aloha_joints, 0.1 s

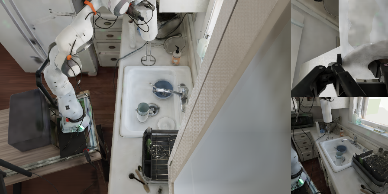R joints 5 2 20 -77 3 123 -4, 641 294 573, 60 33 -73, -47 88 1, 44. Camera 282 -795 1399, 15 49 -86, 96 -29 0
[0.081, 0.042, 0.341, -1.345, 0.058, 2.145, -0.065, 0.52]

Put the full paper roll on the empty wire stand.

[0.082, 0.070, 0.343, -1.334, 0.062, 2.137, -0.072, 0.06]
